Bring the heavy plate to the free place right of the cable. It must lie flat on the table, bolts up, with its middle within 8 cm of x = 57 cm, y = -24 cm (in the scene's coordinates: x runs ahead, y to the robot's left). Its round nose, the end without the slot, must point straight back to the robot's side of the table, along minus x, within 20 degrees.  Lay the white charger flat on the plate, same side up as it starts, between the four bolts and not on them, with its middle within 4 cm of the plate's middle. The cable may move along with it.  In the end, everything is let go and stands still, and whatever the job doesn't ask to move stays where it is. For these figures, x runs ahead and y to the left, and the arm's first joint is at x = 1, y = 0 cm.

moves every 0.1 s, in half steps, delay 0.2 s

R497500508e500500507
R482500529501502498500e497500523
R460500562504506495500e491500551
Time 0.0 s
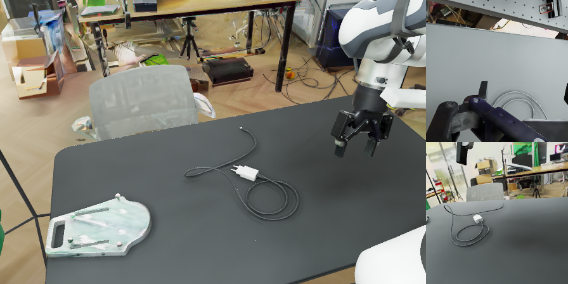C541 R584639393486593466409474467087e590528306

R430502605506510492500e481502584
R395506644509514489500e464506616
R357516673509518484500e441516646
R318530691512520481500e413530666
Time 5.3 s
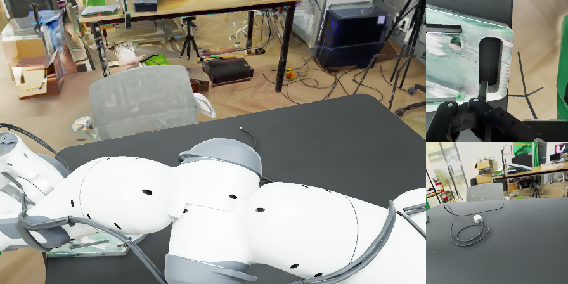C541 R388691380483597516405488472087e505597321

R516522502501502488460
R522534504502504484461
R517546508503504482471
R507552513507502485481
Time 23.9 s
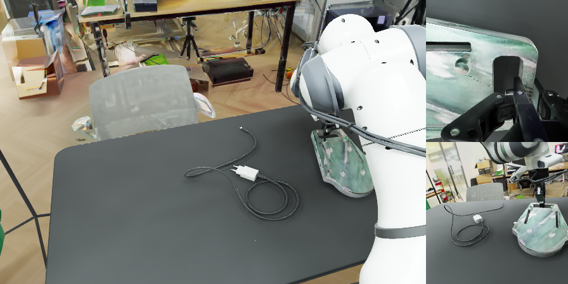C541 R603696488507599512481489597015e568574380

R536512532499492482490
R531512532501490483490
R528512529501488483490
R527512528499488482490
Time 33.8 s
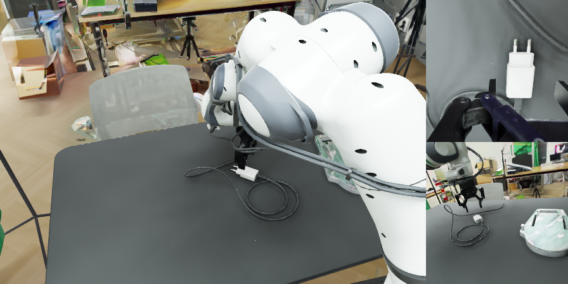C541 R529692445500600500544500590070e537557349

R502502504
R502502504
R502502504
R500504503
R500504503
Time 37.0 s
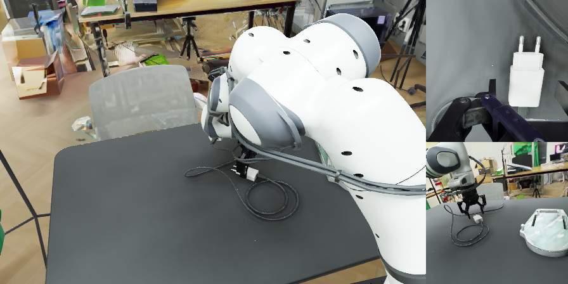C541 R531702444502600500543499590070e534562352

R495516504
R495516504
R495510504
R495508504
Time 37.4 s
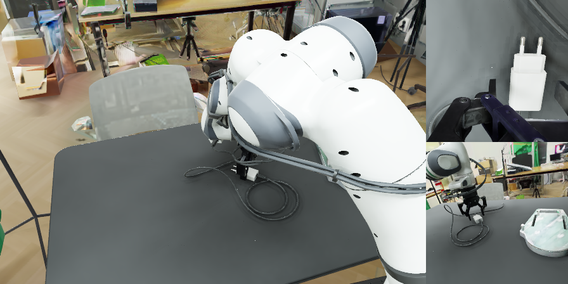C541 R531704444502600500543500590070e534563353

R496504505
R496502502
R496502502
R496502502
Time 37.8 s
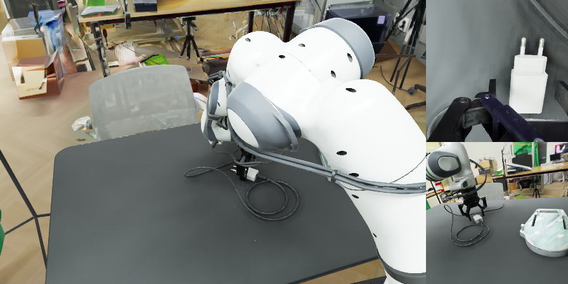C541 R531705444502600500543499590070e534564353

R496502502499498504460
R497500500500498503460
R500498500499500502460
R498496499499500502460
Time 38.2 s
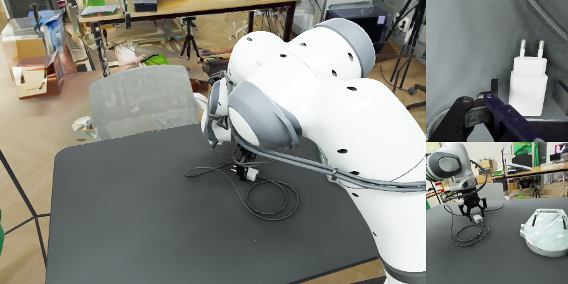C541 R530705444501600500542500591061e534564354

R497496498500500500460
R498496496500500500461
R498496496500500500461
R498496496500500500461
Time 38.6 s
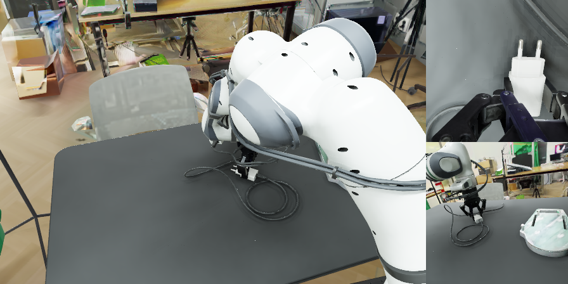C541 R530705445500600500542500591038e534564354

R498496496
R498496496
R498496496
R501496496
R501496496
R502498497
R502498497
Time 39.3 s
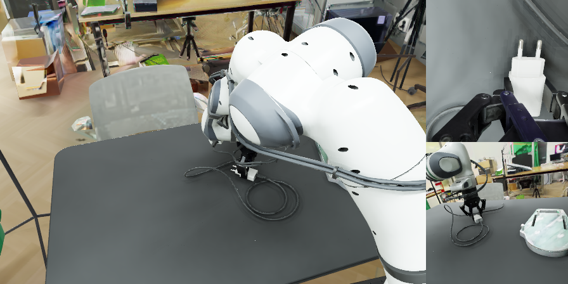C541 R530705445500600500542500591038e534564354

R504500495
R504500495
R502500497
hold
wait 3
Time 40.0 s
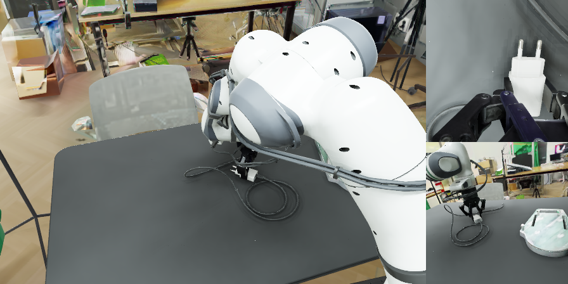C541 R530705444500600500542500591038e535564354

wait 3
R502486501
R502474501
R504442501
R507412498
R526398495496510502490
R546396492493520502490
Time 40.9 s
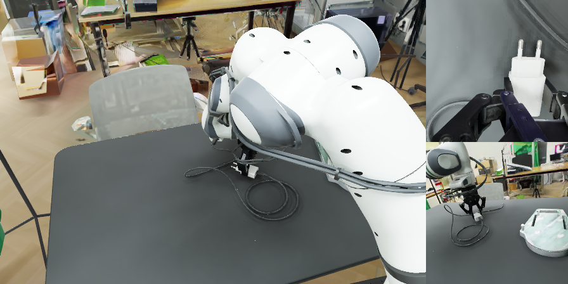C541 R531701446501600502541498591038e535562352

R568422494493528502490
R582448495492530501490
R589476495493530500490
R590492498493530500490
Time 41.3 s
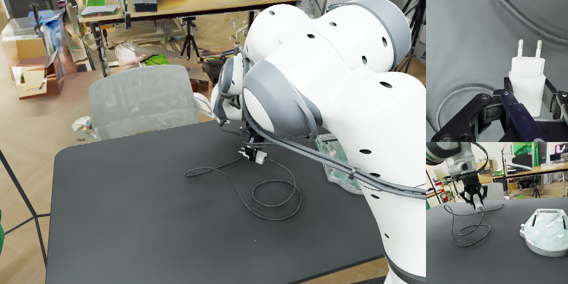C541 R537687448500600503549497587038e540554349

R590500504493532500490
R588502510494532501490
R586500513493532502490
R583500516495532504490
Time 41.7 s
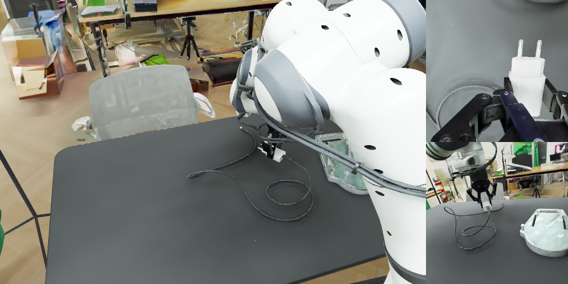C541 R552685448501600502561498579038e543552350

R582502518495534504490
R584504519496534502490
R585506520496534502490
R586508523496534502490
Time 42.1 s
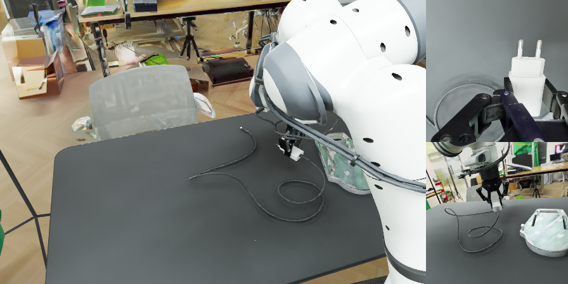C541 R566685450501600502572498570038e547552353

R587510524496534502490
R588512527496532502490
R587510531496532502490
R587510534496532499490
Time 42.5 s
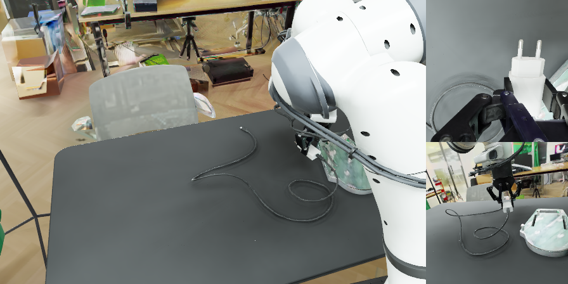C541 R580685451500600502582499558038e550553356

R588510537496532499490
R588512537496532499490
R588512537496532502490
R589514538496532502490
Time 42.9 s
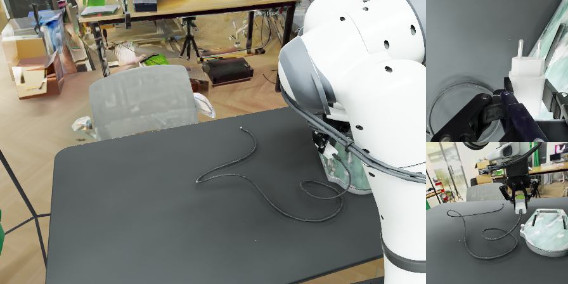C541 R594685452500600502589499545038e554554360

R589520538496528502490
R585524537496522499490
R560524533496514499490
R541538529496510499490
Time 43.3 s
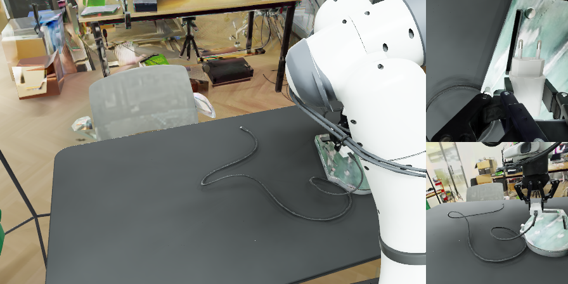C541 R608685455500600502595499532038e557558365

R525548527496506502490
R518556526
R513550525
R509546524
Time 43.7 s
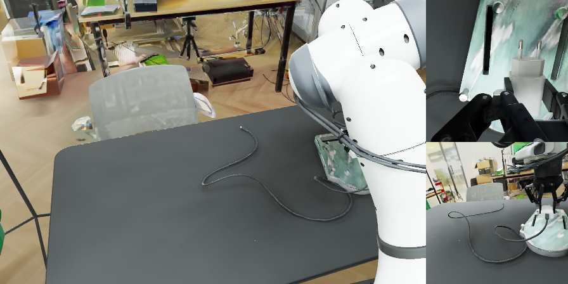C541 R616688456501600501596499527038e559561369

R505542524
R500538523
R500536523
R503536522
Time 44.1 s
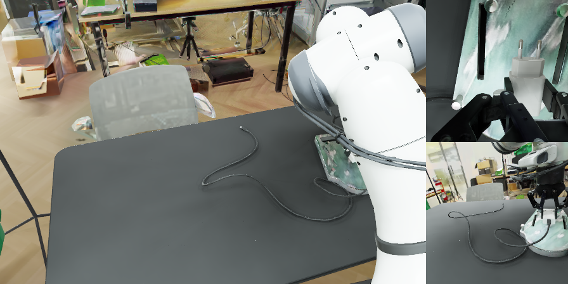C541 R617693456501600500597499525038e560565372

R503536522
R505538524
R505532524
R505526524
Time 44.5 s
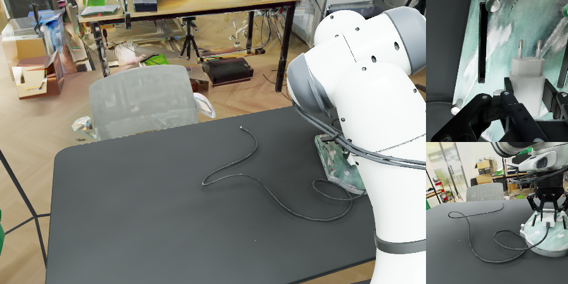C541 R617696456500600499597500525038e560566373

R505522524
R505518524
R505516519
R506512512
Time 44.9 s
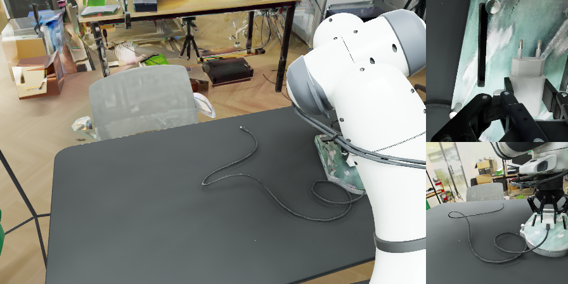C541 R617698457500600499597500525038e560568374

R502508507
hold
hold
R497498498
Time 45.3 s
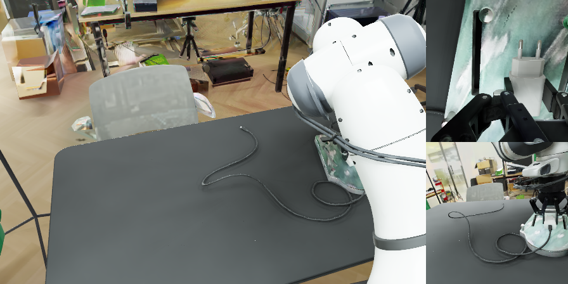C541 R618700459500600500596500526038e561570376

R498498496
R498498496
R498498496
R498498496
R498498496
R498498496
R498498496
R498498496
R498498496
R498498496
R498498496
R498498496
R498498496
R498498496
R498498496
R498498496
R498498496500500500532
R498498496500500500532
R498498499500500500532
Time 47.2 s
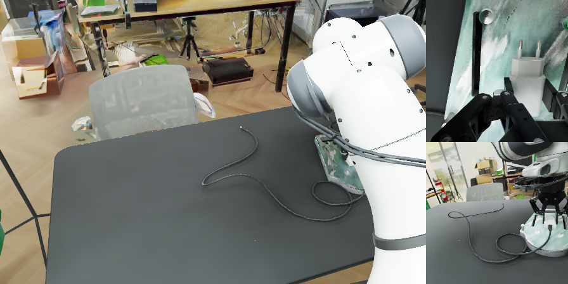C541 R617700459500600500596500526038e561571376

R499496502500500500524
R500496503500500500515
R500496503500500500505
hold
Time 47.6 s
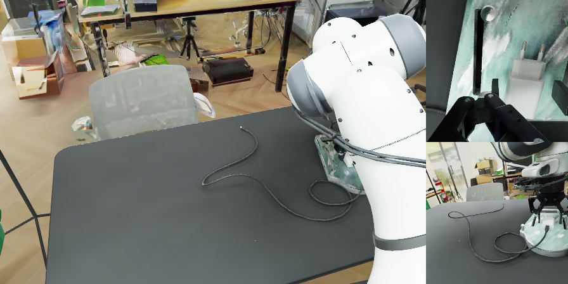C541 R617700459500600500596500526067e561570376

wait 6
R500492500
R500482500
R500456500
R498432499
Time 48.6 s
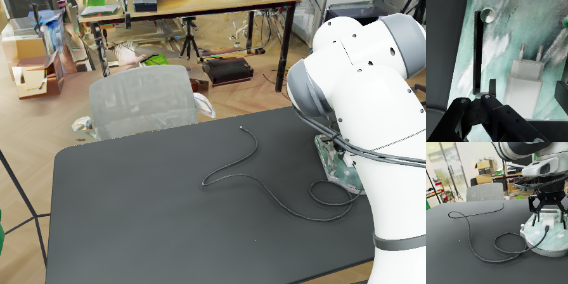C541 R617699459500600500596500526070e561570376

R498404496499500502516
R495388494499500502516
R493402490499502502514
R490424487
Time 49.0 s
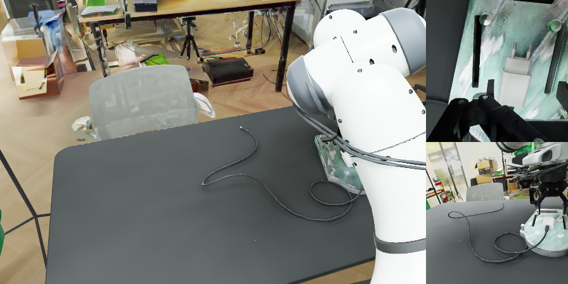C541 R618690461501600501596499528078e560566373

R491458486
R494484485
R497498488496504499500
R500502490494504498500
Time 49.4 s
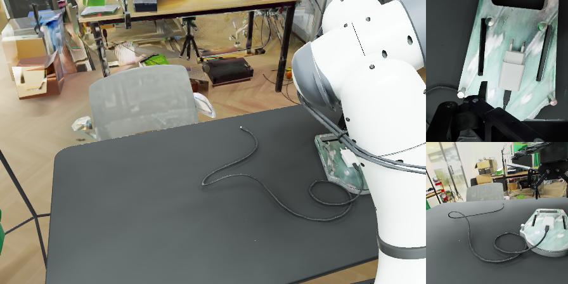C541 R617678461499600502596500528088e560560369

R500500493495504496500
R501500496
hold
hold
